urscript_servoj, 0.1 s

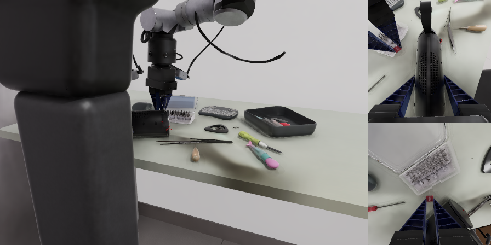R joints -74 -22 74 -79 -70 79 5, 327 13 38, 0 1 -100, -36 -93 -1, 18. L joints 14 27 -31 -132 25 65 117, 208 41 28, 30 -54 -79, -88 -48 -1, 73. Camera -441 -407 300, 87 38 -32, 40 -92 0
servoj([-1.2904, -0.3834, 1.2839, -1.3838, -1.2155, 1.3713, 0.0903]) # right
rq_move(210) # right
servoj([0.2362, 0.4754, -0.5433, -2.3076, 0.4323, 1.1275, 2.0354]) # left
rq_move(75) # left

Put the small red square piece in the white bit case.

servoj([-1.3112, -0.4175, 1.2790, -1.3785, -1.2510, 1.3790, -0.0676]) # right
rq_move(214) # right
rq_move(174) # left
